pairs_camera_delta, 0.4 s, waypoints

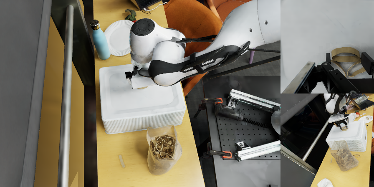R 12 -45 940, 1 44 90, -98 20 -9, 58. Camera 1009, 0 -45 -89

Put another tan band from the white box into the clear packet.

position x=-3 y=+2 z=-2 rotation rx=-0.8 ry=-0.3 rz=+0.6 grip=+1
